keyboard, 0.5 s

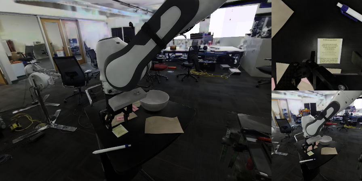R -92 360 434, 0 100 0, -78 0 -62, 74. Camera 401, -2 42 91, 100 5 0

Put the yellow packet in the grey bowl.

> a6 f27 w5
